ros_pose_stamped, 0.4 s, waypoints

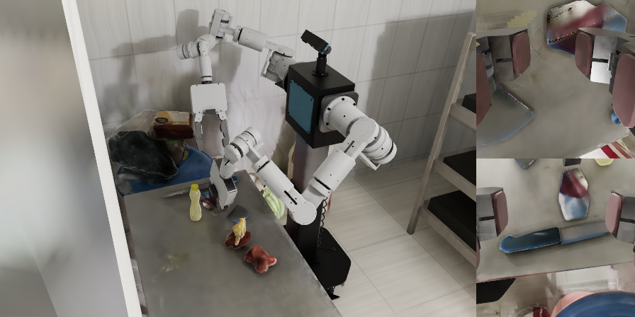R 478 -50 211, 10 55 -83, 99 -16 1, 101. L 529 133 42, 2 -47 -88, 5 -88 47, 53. Camera 909 1477 1232, -28 -78 -56, -94 34 0
right_pose: {position: {x: 0.4782, y: -0.0496, z: 0.2109}, orientation: {x: -0.729, y: -0.620, z: -0.223, w: 0.185}}
right_gripper: {position: 0.1010}
left_pose: {position: {x: 0.5294, y: 0.1332, z: 0.0423}, orientation: {x: 0.970, y: 0.027, z: 0.002, w: 0.241}}
left_gripper: {position: 0.0525}

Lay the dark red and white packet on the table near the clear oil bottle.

right_pose: {position: {x: 0.4778, y: -0.0486, z: 0.2049}, orientation: {x: -0.727, y: -0.623, z: -0.224, w: 0.186}}
left_pose: {position: {x: 0.5280, y: 0.1572, z: 0.0701}, orientation: {x: 0.978, y: 0.027, z: 0.004, w: 0.209}}
left_gripper: {position: 0.0521}
